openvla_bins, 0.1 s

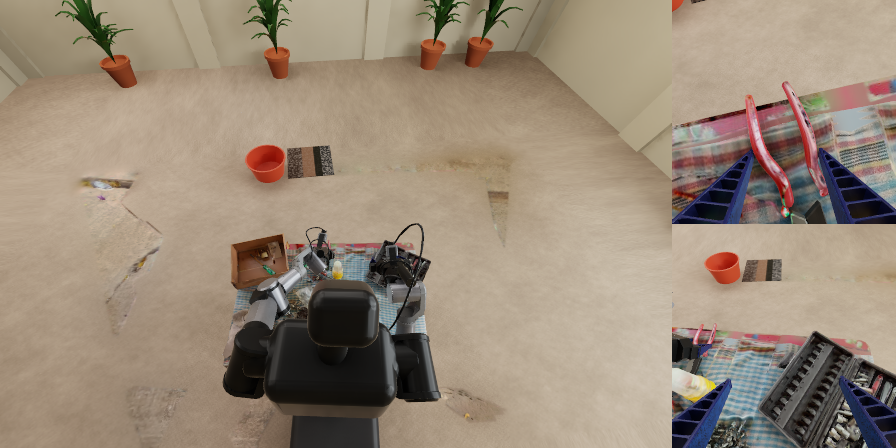R 214 145 1181, -11 -37 92, 99 -11 8, 103. L -59 147 1451, 16 -9 98, 98 16 -14, 64. Camera 1308, 0 -56 -83

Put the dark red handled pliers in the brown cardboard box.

128 128 128 128 128 128 255 129 123 122 128 128 129 56
